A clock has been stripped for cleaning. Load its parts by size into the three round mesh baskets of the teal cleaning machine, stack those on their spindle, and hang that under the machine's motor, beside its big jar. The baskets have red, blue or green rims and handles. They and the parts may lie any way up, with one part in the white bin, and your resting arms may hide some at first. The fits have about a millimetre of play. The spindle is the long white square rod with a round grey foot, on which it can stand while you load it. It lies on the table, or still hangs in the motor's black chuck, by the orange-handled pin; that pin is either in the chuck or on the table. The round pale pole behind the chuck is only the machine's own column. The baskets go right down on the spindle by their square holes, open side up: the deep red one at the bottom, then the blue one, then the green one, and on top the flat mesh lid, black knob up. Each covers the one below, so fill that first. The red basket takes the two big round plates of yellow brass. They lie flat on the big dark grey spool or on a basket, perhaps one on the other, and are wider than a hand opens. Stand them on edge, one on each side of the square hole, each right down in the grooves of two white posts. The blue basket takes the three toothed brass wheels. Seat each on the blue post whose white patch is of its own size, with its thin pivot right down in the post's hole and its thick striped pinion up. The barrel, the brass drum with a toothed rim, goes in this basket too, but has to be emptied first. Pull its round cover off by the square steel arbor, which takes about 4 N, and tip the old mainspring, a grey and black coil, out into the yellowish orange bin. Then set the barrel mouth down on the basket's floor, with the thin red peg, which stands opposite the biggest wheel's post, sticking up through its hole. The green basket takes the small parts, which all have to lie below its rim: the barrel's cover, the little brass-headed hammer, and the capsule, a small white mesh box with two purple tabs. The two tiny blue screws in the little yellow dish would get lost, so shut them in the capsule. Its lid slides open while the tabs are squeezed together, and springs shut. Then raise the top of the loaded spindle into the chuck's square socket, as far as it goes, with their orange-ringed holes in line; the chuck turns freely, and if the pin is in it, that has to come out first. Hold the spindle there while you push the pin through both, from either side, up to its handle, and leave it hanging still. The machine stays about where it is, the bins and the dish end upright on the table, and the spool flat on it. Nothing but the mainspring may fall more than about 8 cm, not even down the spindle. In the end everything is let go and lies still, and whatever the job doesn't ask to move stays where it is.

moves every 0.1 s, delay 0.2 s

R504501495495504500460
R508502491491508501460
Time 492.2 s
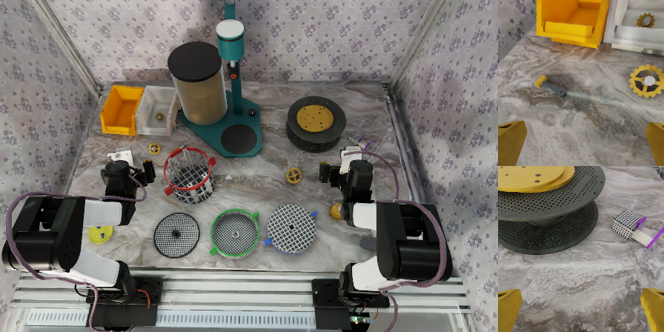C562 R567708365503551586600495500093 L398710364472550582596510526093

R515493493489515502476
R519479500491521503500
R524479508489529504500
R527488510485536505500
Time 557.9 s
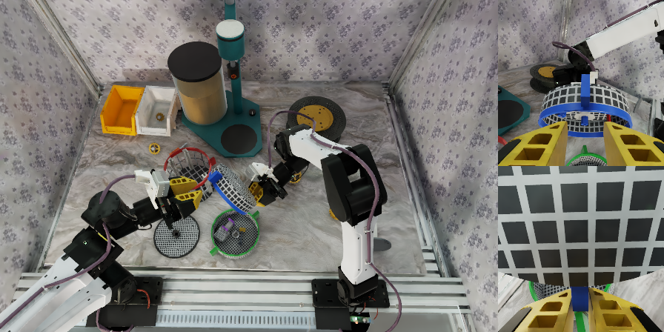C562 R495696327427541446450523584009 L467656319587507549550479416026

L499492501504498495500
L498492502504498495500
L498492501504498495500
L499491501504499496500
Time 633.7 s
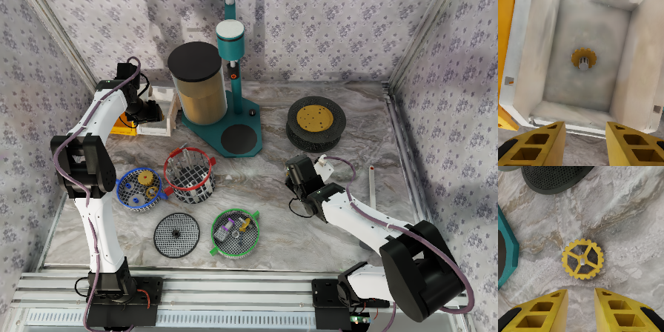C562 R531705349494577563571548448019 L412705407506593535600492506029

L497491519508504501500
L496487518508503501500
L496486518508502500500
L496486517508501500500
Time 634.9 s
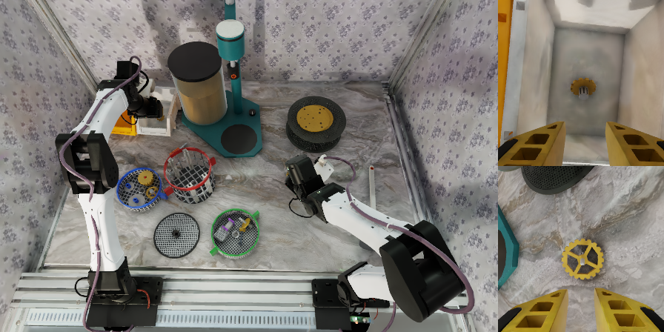C562 R531705349494577563571548448019 L411705412507591541600493499029

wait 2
L501504503501501505500
L502507507502502510500
L502515510501503511500
L502521511500503509500
L502522511500502507500
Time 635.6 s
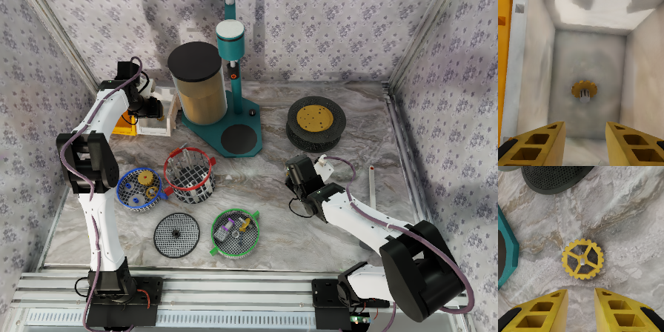C562 R531705349494577563571548448019 L411706413505591542600496498029

L500520511501501506500
L499514510502500505500
L500511511502500505500
L500507509502500504500
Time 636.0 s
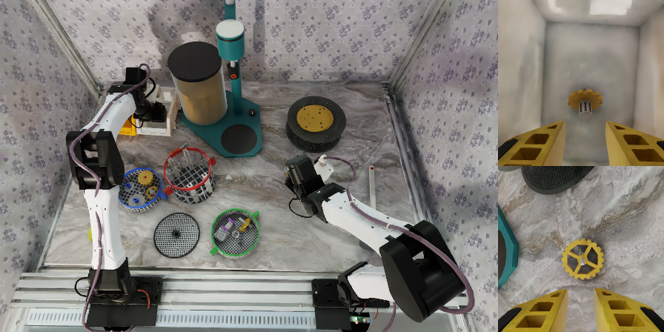C562 R531705349494577563571548448019 L411715415503592539600498496029

L500504508502500504500
L500501504501500504500
L501499504501500504500
L501498503501500504500
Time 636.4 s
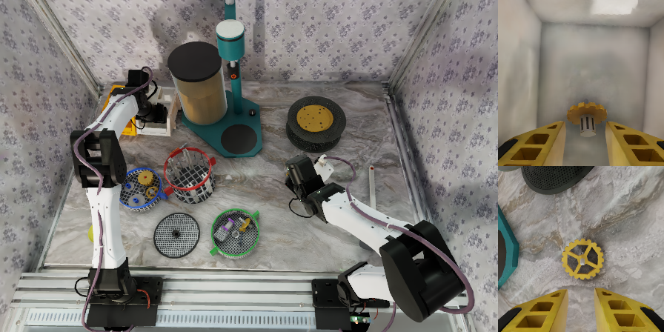C562 R531705349494577563571548448019 L411718417503592540600499495029

L501498502501500504500
L501499501500500504500
L501499501500500504500
L501499501500500503500
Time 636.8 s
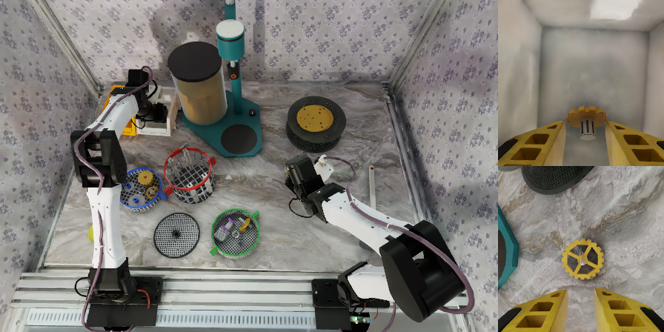C562 R531705349494577563571548448019 L411718417503591541600499495029

hold
hold
L499501499
L499501498
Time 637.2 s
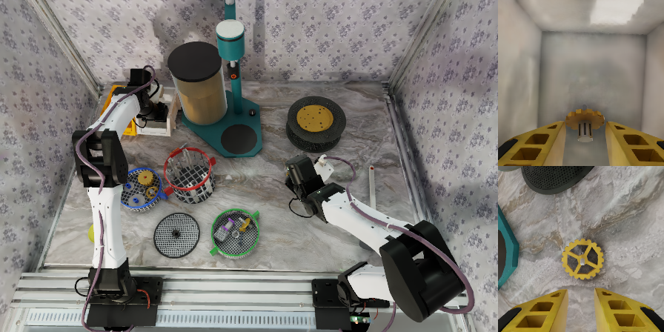C562 R531705349494577563571548448019 L412717418500591541600502495029

L499501498499500500470
L500501498500500500470
L500501498500500500490
L500501498499500500491
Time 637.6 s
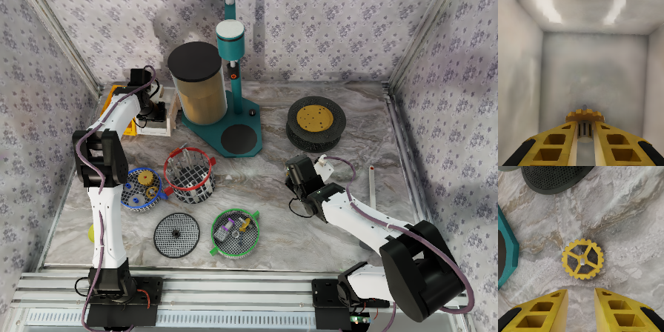C562 R531705349494577563571548448019 L412717418500591541600502495011

L500501498499500500491
L500501498
L500501498
L500501498
L500501498
L500501498
hold
L500501498
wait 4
L500493491497500499491
L501485483494500499491
L502474482494501498491
L503463482494502497491
L500450484497507498491
L497439490501511500491
L495442480500521504491
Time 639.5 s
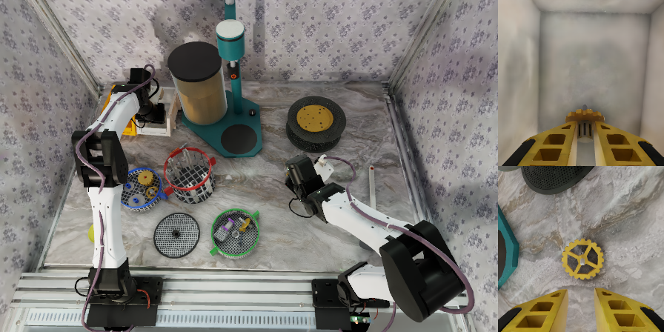C562 R531705349494577563571548448019 L412715413500595533600502494011

L493447468497529507491
L484452451493537513491
L478459439490543517491
L476465435489547519491
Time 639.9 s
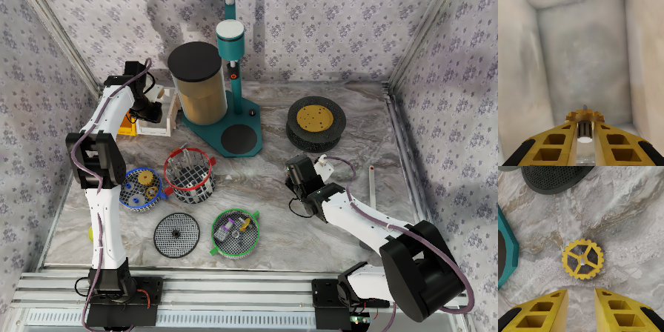C562 R531705349494577563571548448019 L410706406499596527595509469011

L477467437489550520491
L477472440490551520491
L478476441490552520491
L480482445491553521491
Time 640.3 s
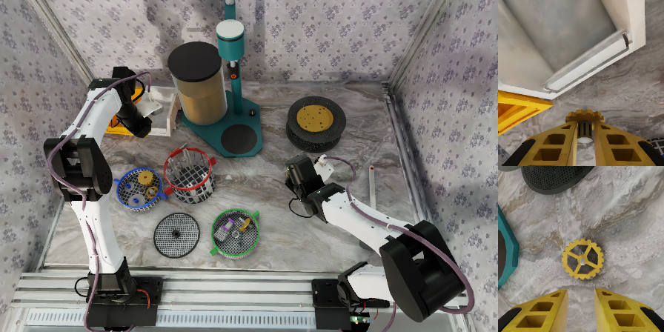C562 R531705349494577563571548448019 L405701386492599515567516428011

L483486451493553522491
L483491453494552521491
L483493455495550521491
L486497460496544518491
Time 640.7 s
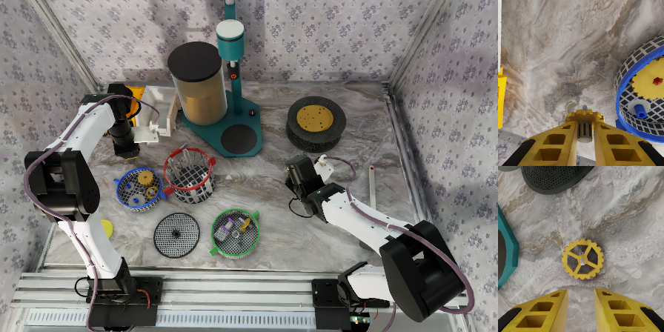C562 R531705349494577563571548448019 L399702365480598506520510402011

L489501465497538516491
L492505478499528511491
L494507487501520508491
L496506499502512505491
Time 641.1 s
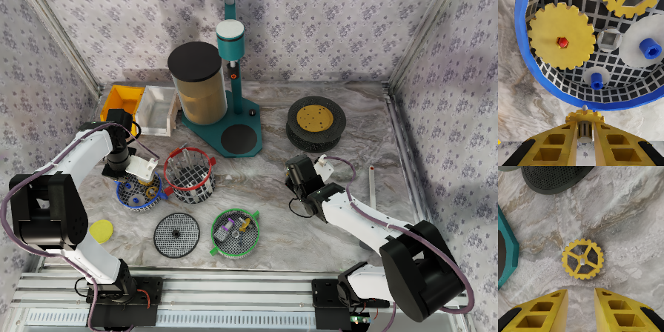C562 R531705349494577563571548448019 L396706349469595506479499402011

L498505506503506503491
L499499509504503501491
L499498506503502501491
L499499503
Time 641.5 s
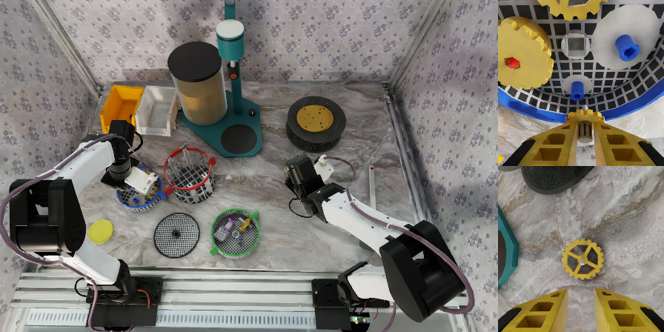C562 R531705349494577563571548448019 L395709348467594508470498404011

L499499502
hold
hold
hold
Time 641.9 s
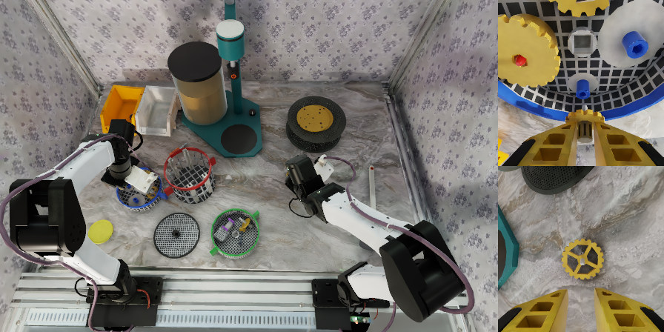C562 R531705349494577563571548448019 L395709349467594509469498405011

hold
hold
hold
hold
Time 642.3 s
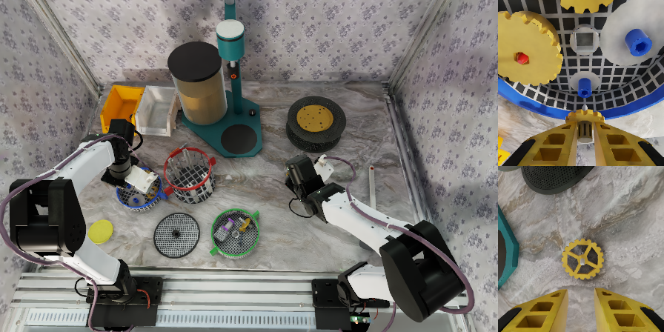C562 R531705349494577563571548448019 L395709349466594510469499405011

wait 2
L501501501
L501502502501500499491
L501504501
L500505500
L500504499
hold
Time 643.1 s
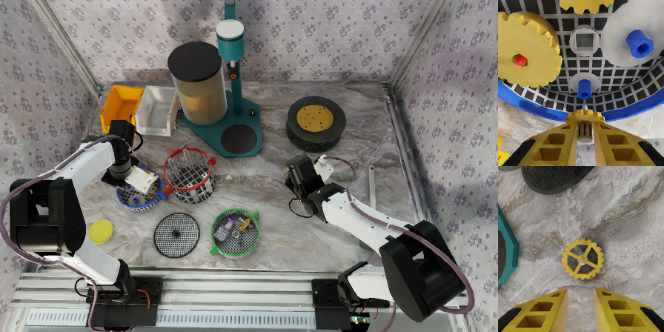C562 R531705349494577563571548448019 L394710349466594510469499405011

hold
hold
hold
hold
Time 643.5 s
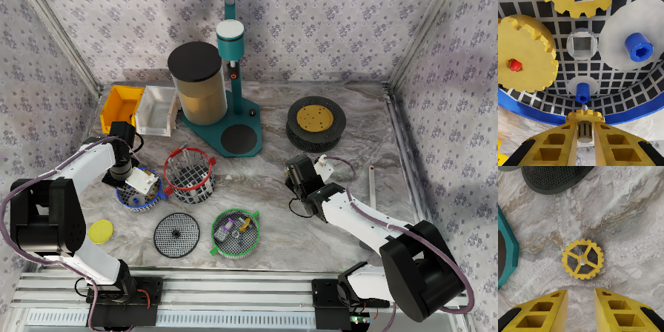C562 R531705349494577563571548448019 L394710349466594510469499405011

hold
L500500502501499501491
L499500503502499503491
L500502502501499503491
L500503500
L501503499
L500503499
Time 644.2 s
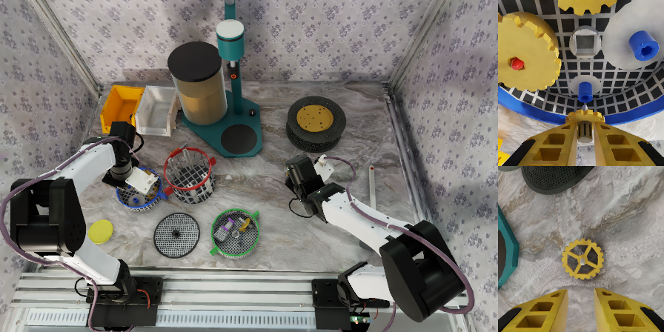C562 R531705349494577563571548448019 L394710349465593511469500405011

hold
hold
hold
L500501501500498499491
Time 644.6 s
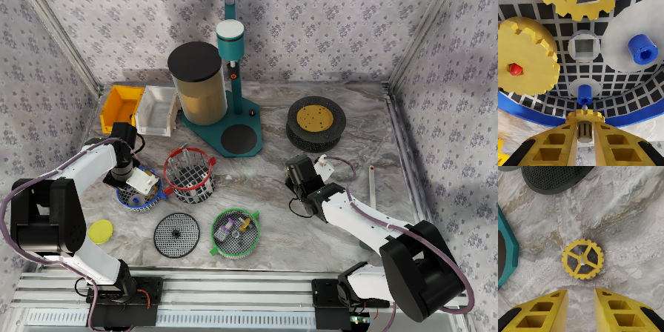C562 R531705349494577563571548448019 L395711349465593511468500405011

L501502502500498495491
L500504501500498495491
L500506500499499495491
L500507500498499496491
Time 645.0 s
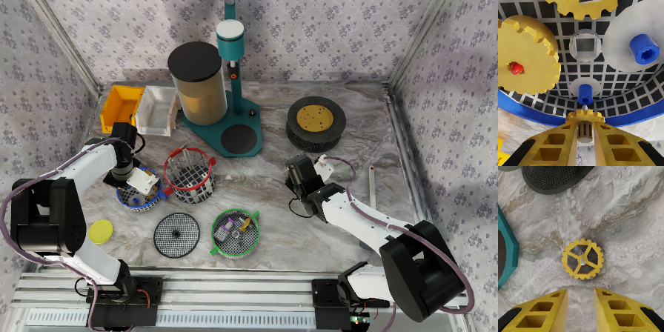C562 R531705349494577563571548448019 L395711349465593511469500405011

L501507499498499496491
L501507499498499496491
L501507499498499496491
L501507499498499496491
L501507499498499496491
L501507499498499496491
L501507499498499496491
L501507499498499496491
L501507499498499496491
L501500493496499496491
L502494486494499497491
L502488489496500497491
L501481493498500497491
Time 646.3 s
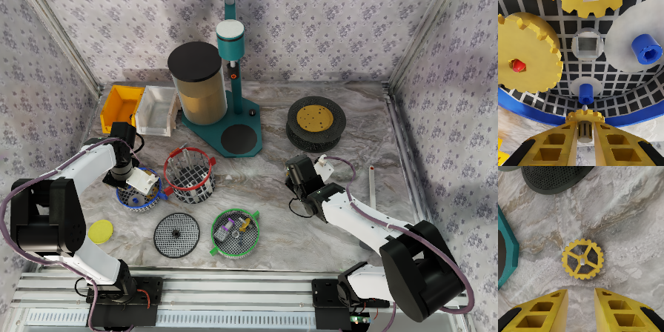C562 R531705349494577563571548448019 L394711349466593511470501405011

L501486499
L501491506
L501495506
L501497505
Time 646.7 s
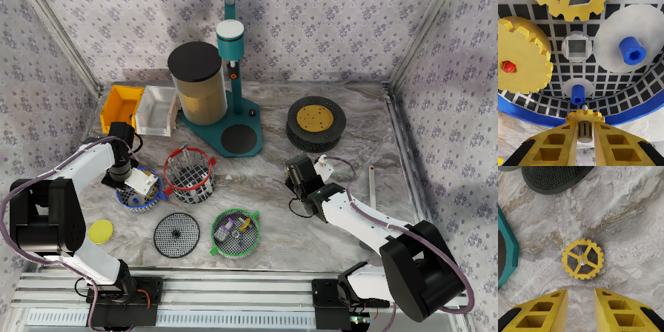C562 R531705349494577563571548448019 L394710348467594508470498405011

L501497505
L501496505
L501495506
L501495506
L501495506
L500496505
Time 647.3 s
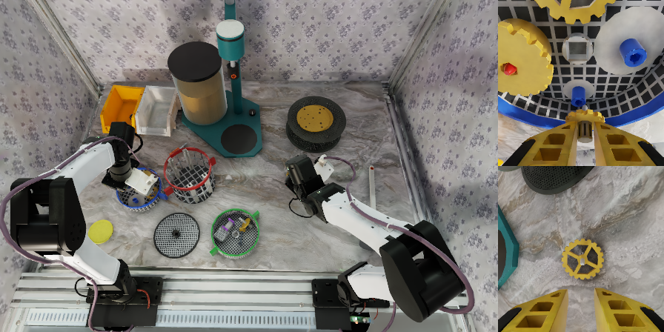C562 R531705349494577563571548448019 L395711348468594508470498405011

L500497503
L500498501
hold
hold
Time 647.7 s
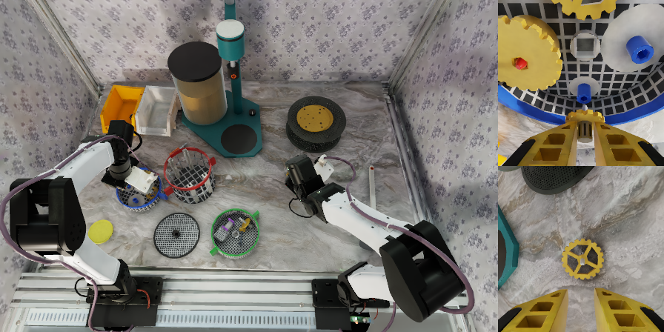C562 R531705349494577563571548448019 L395710349468594509470500405011

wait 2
L500500501501501502491
L500500503502502504491
L500503502502502503491
L499505499501502503491
L499506497500502503491
L499506494499501503491
L499506493499501503491
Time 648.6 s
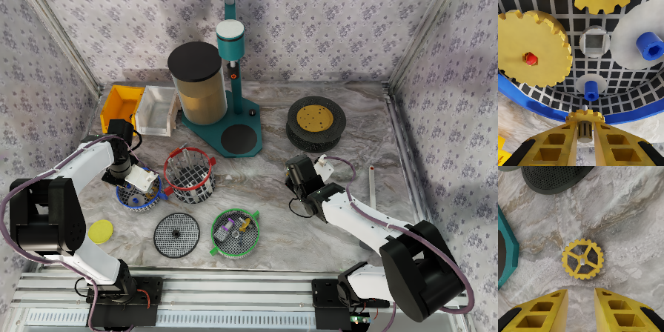C562 R531705349494577563571548448019 L395710351468594512469502405011

L499505493498501503491
L499505493498501503491
L499504494499501503491
L499504494
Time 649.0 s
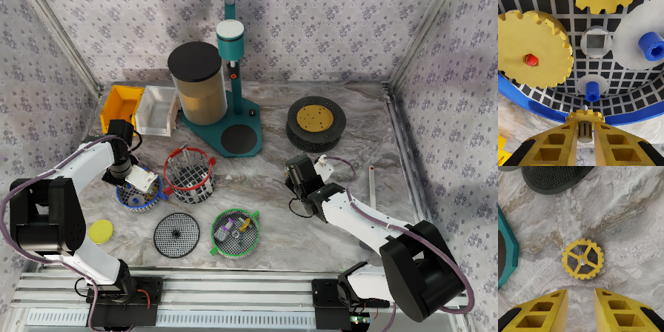C562 R531705349494577563571548448019 L395710351468594512469502405011

L499501497
L499498500
L499497502
L500497501
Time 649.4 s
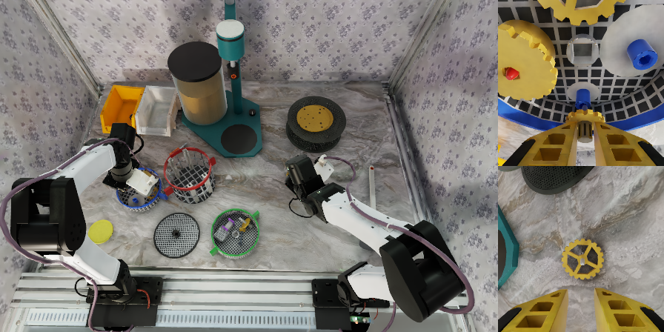C562 R531705349494577563571548448019 L395712349467594511468499405011

L500498500
L500498500
L500498500
L500498500
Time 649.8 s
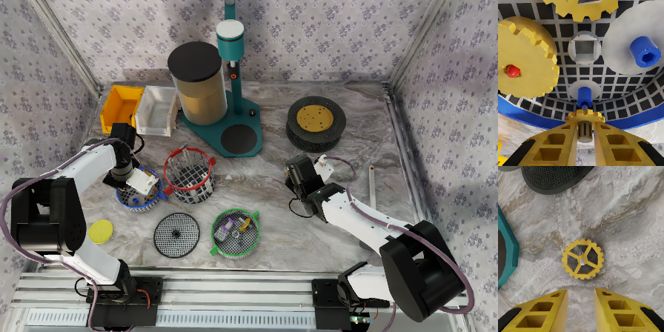C562 R531705349494577563571548448019 L394712349466593511468500405011

hold
hold
hold
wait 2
L500503499499499498491
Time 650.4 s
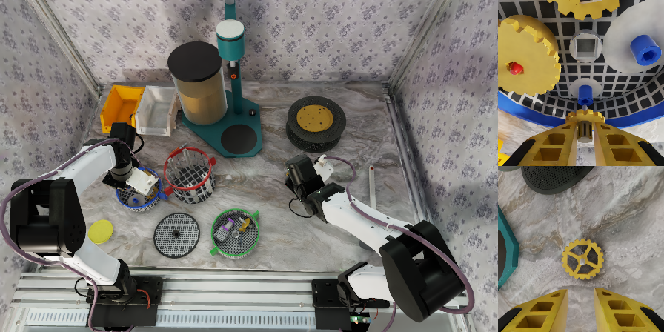C562 R531705349494577563571548448019 L394711349466593512468500405011

L500505499499499496491
L500505499499499496491
L502505500499499496491
L501505500499499497491
L501505500499499497491
L501505500499499497491
L501506500499499497491
L501505500499499497491
L501505500
L501505500
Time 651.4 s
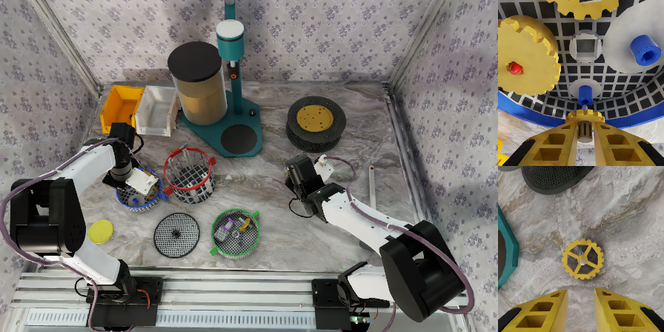C562 R531705349494577563571548448019 L394711349467594512468501405011

L501504500
L500504500
L500503500
hold
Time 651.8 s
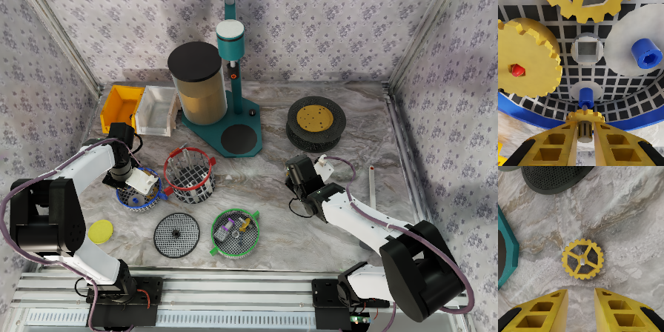C562 R531705349494577563571548448019 L395712349468594511469501405011

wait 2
L500500502
L499502503502500500491
L499504502
L500506501
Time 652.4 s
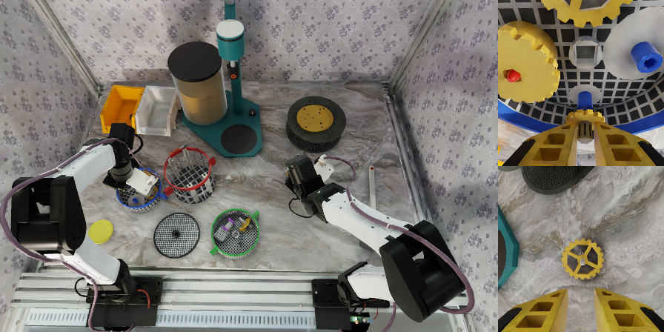C562 R531705349494577563571548448019 L395713349469594510469500405011

L500508499500500500491
L500507498
L500506498
L500504497
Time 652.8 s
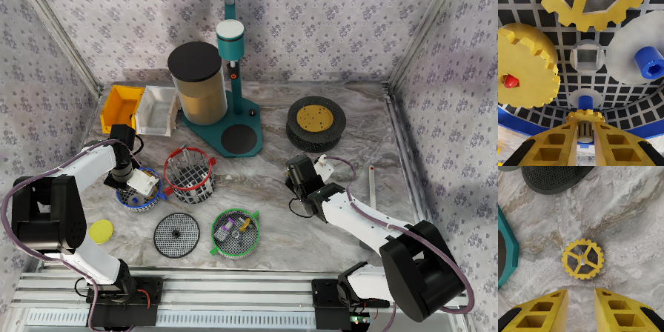C562 R531705349494577563571548448019 L395714350469594511469501405010

L500503497
L500503497
L500502497
L500502497
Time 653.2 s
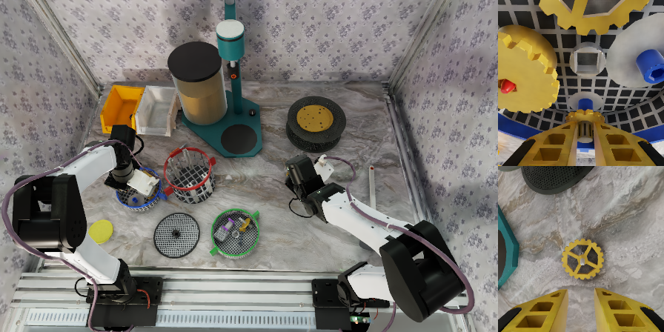C562 R531705349494577563571548448019 L395715350469594511469501405010

L500502498
hold
hold
L500501498
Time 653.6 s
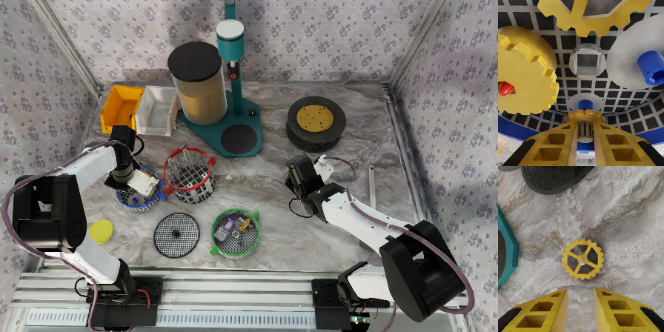C562 R531705349494577563571548448019 L395715350469594512469501405010

L500501498
L500501498
L500501498499500500514
L500501498499500500507
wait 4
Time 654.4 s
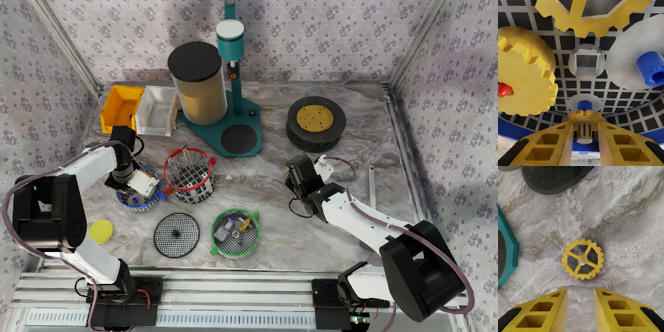C562 R531705349494577563571548448019 L395715349468594512469501405017

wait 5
R501499507504502499522
R503498514508503499522
R503506518507504498512
R503515518505503498500
